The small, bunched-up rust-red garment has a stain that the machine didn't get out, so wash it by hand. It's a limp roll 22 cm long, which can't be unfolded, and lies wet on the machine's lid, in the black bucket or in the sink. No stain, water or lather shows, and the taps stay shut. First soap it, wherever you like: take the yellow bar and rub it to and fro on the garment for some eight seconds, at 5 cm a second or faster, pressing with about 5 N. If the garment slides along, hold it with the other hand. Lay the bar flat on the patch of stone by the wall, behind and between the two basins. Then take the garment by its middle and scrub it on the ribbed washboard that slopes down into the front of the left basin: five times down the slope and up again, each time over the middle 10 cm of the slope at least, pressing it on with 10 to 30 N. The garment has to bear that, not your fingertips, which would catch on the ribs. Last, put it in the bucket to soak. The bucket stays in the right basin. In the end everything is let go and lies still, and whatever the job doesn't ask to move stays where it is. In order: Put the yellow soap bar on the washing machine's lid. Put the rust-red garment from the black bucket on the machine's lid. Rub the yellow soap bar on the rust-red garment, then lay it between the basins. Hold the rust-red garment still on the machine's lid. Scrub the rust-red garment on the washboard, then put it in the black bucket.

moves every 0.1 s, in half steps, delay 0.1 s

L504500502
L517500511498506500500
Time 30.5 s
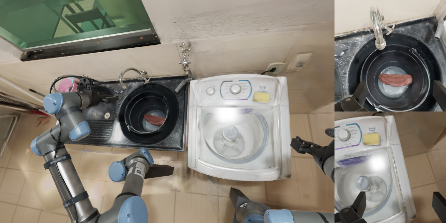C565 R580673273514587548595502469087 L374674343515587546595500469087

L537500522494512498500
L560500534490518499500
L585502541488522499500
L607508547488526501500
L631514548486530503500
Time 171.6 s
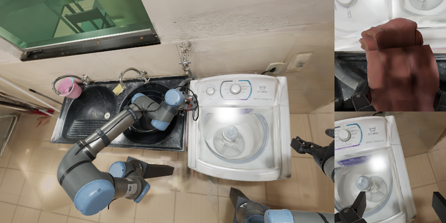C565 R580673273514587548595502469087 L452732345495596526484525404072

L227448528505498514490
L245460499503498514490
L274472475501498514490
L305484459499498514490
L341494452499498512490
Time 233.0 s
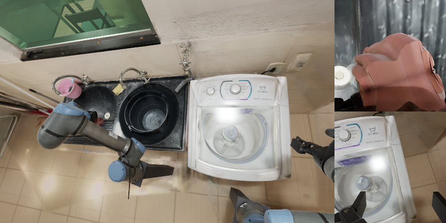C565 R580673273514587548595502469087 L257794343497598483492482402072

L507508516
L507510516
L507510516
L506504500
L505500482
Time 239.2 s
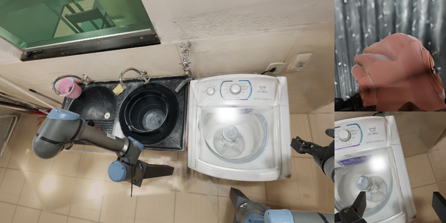C565 R580673273514587548595502469087 L255789323498598482491482402072

L507510518
L509508515
L509508515
L509508515
L507510518
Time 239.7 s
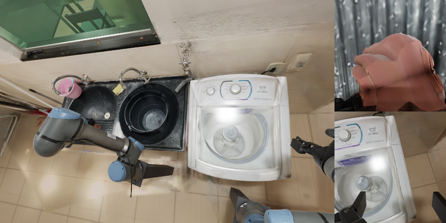C565 R580673273514587548595502469087 L255790327498598482491482402072

L507510518
L507510516
L507508516
L507508516
L509510517
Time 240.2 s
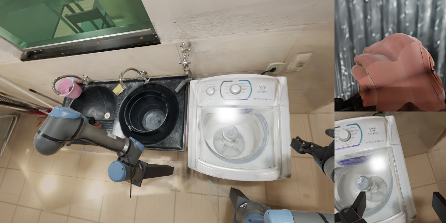C565 R580673273514587548595502469087 L256791330497598482492482402072

L507510516
L507510518
L507510516
L509510517
L509508515
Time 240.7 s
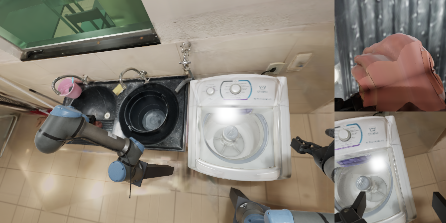C565 R580673273514587548595502469087 L256792334497598482492482402072

L509510515
L507508516
L507510518
L509510517
L509510515
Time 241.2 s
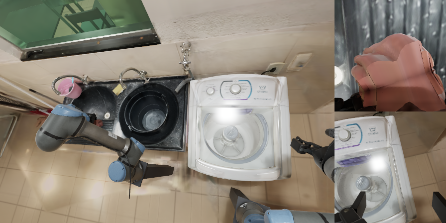C565 R580673273514587548595502469087 L256793337497598482492482402072

L509508515
L507508516
L507510516
L507510516
L507510516
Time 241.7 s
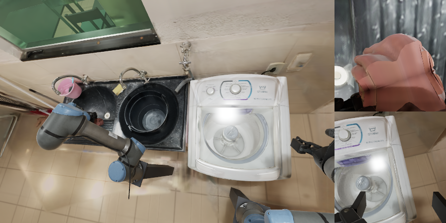C565 R580673273514587548595502469087 L257794341498598483491482402072

L509510515
L507508516
L509510515
L507510516
L507510516
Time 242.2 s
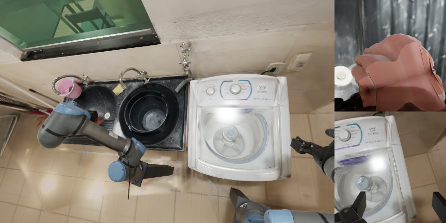C565 R580673273514587548595502469087 L257795344498598483492482402072

L509510517
L508504499
L505500482
L502496468
L500496464
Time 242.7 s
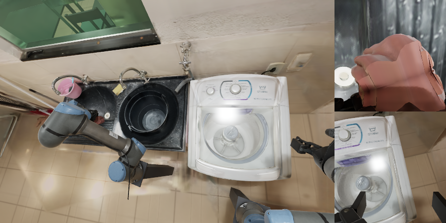C565 R580673273514587548595502469087 L257795345498599483491483402072

L500496462
L499496460
L499494460
L501494460
L501496460
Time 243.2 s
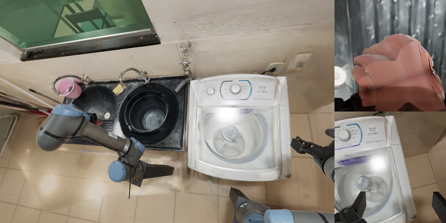C565 R580673273514587548595502469087 L257793338498599483491483402072

L500496462
L500496462
L500496464
L500496466
L500498468
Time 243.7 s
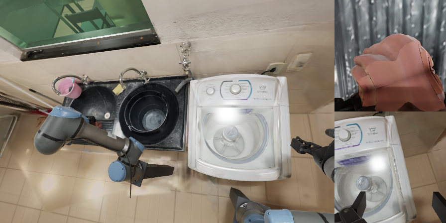C565 R580673273514587548595502469087 L256791331498599483491483402072

L502498470
L502498474
L502498474
L501500480
L501500482
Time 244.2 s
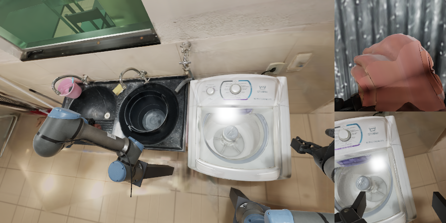C565 R580673273514587548595502469087 L256790327498599483491483402072

L501500482
L503500480
L503500482
L503500484
L503500484
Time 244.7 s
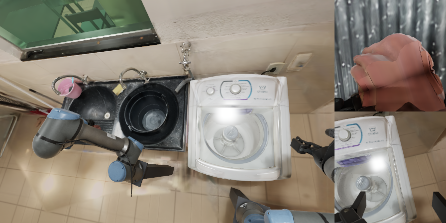C565 R580673273514587548595502469087 L255790324498599483491483402072

L503500484
L501502486
L501502486
L501502488
L503500488
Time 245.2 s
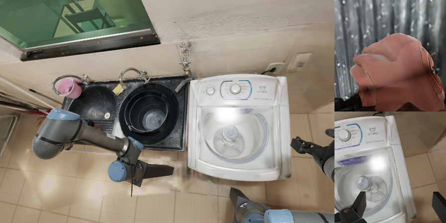C565 R580673273514587548595502469087 L255789322498599483491483402072

L503500488
L503500488
L501502488
L501502488
L501500488
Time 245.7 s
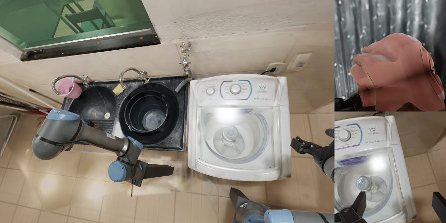C565 R580673273514587548595502469087 L255789321498599483491483402072

L503500488
L503500488
L503502490
L503502492
L501502492
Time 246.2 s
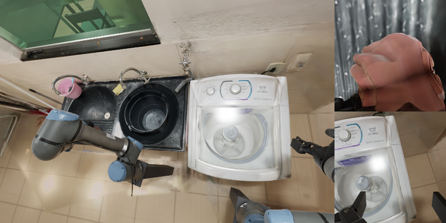C565 R580673273514587548595502469087 L255789320498599483491483402072

L502502494
L502502494
L504502494
L504502494
L504502494
L502502494
L502502494
L504502494
L504502496
L504502496
L502502496
L504504500
L504504506
L505506512
L505508516
L505508516
L507510516
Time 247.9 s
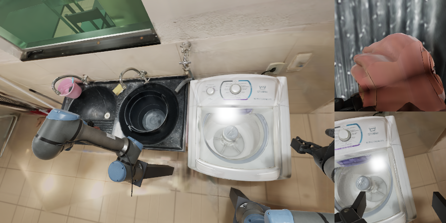C565 R580673273514587548595502469087 L255789321497598483492482402072

L507510518
L507510518
L509510515
L509508515
L509510515
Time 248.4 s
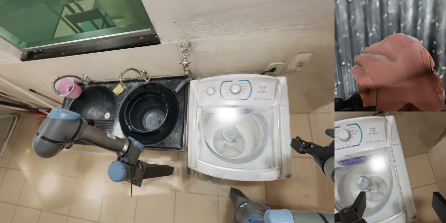C565 R580673273514587548595502469087 L255790325497598482492482402072

L509510517
L507510516
L509510517
L507510516
L509510517
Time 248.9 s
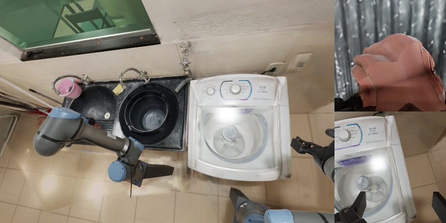C565 R580673273514587548595502469087 L255791328497598482492482402072

L509510515
L509510517
L509510515
L509510517
L509510517
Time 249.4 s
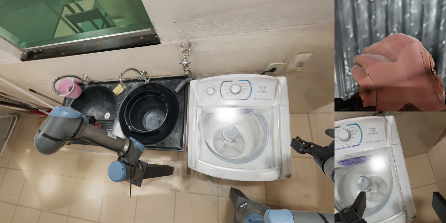C565 R580673273514587548595502469087 L256792332497598482492482402072

L509510517
L507510516
L507510516
L509510515
L509510517
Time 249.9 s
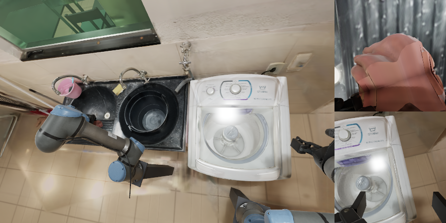C565 R580673273514587548595502469087 L256792335497598482492482402072

L509510517
L509510517
L509510515
L509510515
L509510515
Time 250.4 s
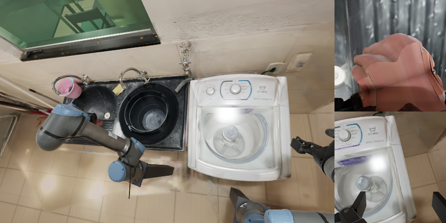C565 R580673273514587548595502469087 L256793339497598482492482402072

L509510515
L509510515
L509510515
L509510517
L509510517
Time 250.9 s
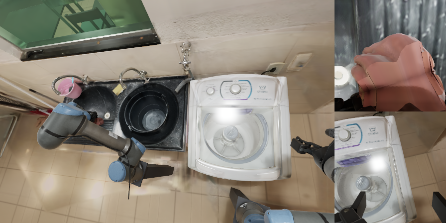C565 R580673273514587548595502469087 L257794342497598482492482402072

L507510518
L507510516
L507510516
L509508515
L508504499
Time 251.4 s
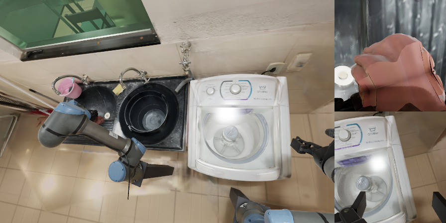C565 R580673273514587548595502469087 L257795346497598483492482402072

L505500482
L502496468
L500496462
L500496462
L499496460
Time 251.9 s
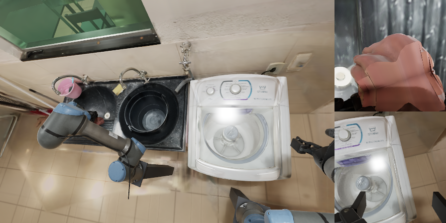C565 R580673273514587548595502469087 L257794342498599483491483402072

L500500500500500500490
hold
L501504522
L504502500
hold
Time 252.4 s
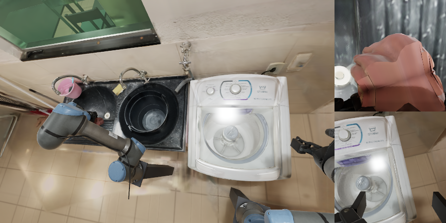C565 R580673273514587548595502469087 L257794342497599483491483402072

L504502500
L504502498498500498490
L504502498
hold
hold
hold
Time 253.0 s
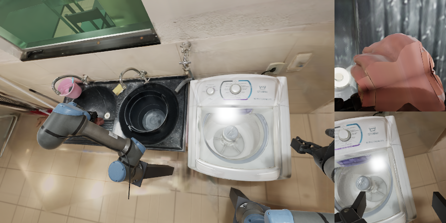C565 R580673273514587548595502469087 L257794342498598483491483402072

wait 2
L502502500
L502504500
L499502488
L498498476
L498494466
L497492460
L497494460
L500500500
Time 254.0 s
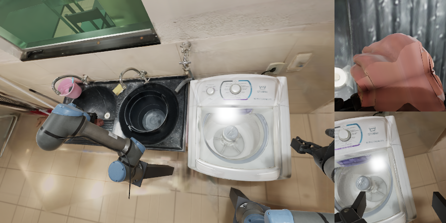C565 R580673273514587548595502469087 L257794339498599483491483402072

L500500500
L504508534
L502506528
L500502506
hold
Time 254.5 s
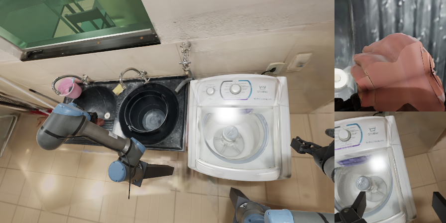C565 R580673273514587548595502469087 L258794340498598482491482402072

hold
L498498500
L496496496
L496496494
L496496494
L498496496
L498496498
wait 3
L500502500
L500504500
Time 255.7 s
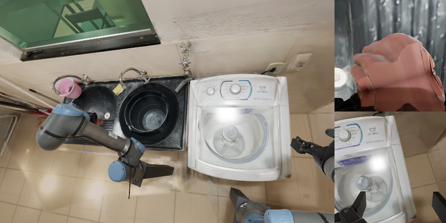C565 R580673273514587548595502469087 L257794339498598483491482402072

L499502488
L498498476
L498494468
L498494468
L498494468
L498494468
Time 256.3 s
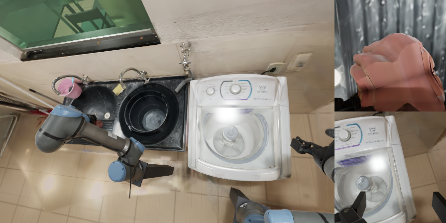C565 R580673273514587548595502469087 L257793334498598483491483402072

L498494470
L498494472
L498496476
L499496478
L499496480
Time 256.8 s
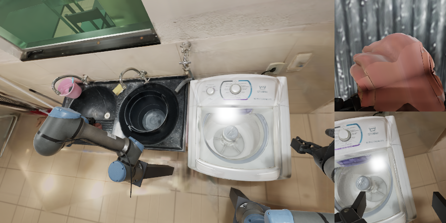C565 R580673273514587548595502469087 L256791328498598483491483402072

L499496480
L499498486
L499500488
L499500488
L499498486
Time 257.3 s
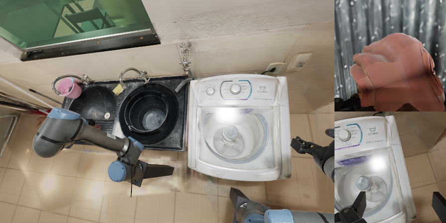C565 R580673273514587548595502469087 L256790325498598483491483402072

L499498488
L499500488
L499500490
L499500490
L501500490
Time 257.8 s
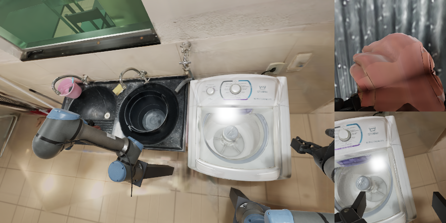C565 R580673273514587548595502469087 L256790323498598483491483402072

L501500492
L501500492
L499500492
L499500492
L499500492
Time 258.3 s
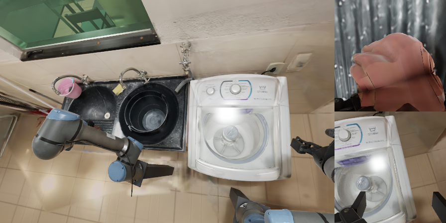C565 R580673273514587548595502469087 L255789321498598483491483402072

L499500492
L499500492
L499500492
L501500492
L501500492
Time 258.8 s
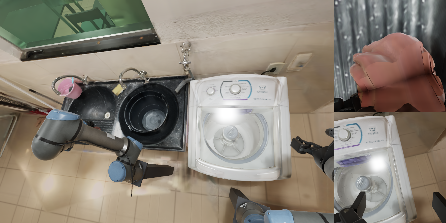C565 R580673273514587548595502469087 L255789320498598483491483402072

L500500494
L500500496
hold
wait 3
L502490504
L507480510
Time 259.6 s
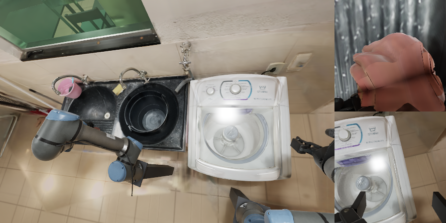C565 R580673273514587548595502469087 L255789319498598483491482402072

L507472516
L507470518
L505470516
L505468516
L505470518
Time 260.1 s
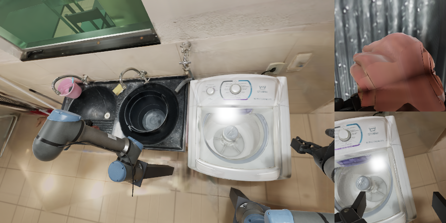C565 R580673273514587548595502469087 L257783321499598482491482402072

L507470518
L507470518
L507468518
L507468518
L507470518
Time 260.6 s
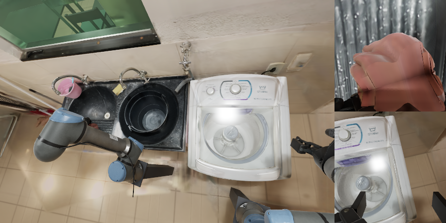C565 R580673273514587548595502469087 L259776324499598482491482402072

L507470518
L507470518
L505480512
L501490508
L500498504
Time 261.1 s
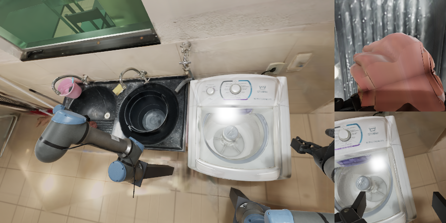C565 R580673273514587548595502469087 L260771327498598482491482402072

L500498504
L500500504
L500500504
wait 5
L509494507
L534478526498504500490
L572452551500510502490
L611426571500516504490
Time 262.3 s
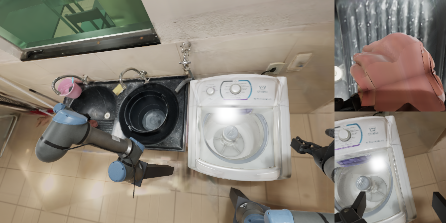C565 R580673273514587548595502469087 L264768331498598482490482402072

L652408580502520506490
L690396580502524506490
L719386566502528506490
L743380542504530506490
L757380509504532506490
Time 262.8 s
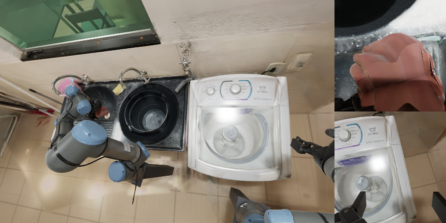C565 R580673273514587548595502469087 L304745348491598485473483405072

L761384473506532506490
L753390439506534504490
L734400407506532504490
L709414382506532502490
L676428366506528502490
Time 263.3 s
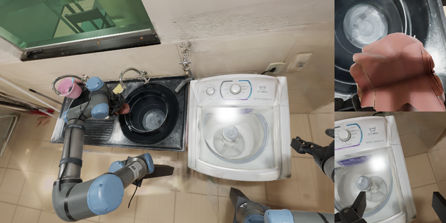C565 R580673273514587548595502469087 L361720337485599493449486415072

L639442363506526502490
L606454369504522502490
L575466387504520500490
L548478413502514500490
L526488444502508500490
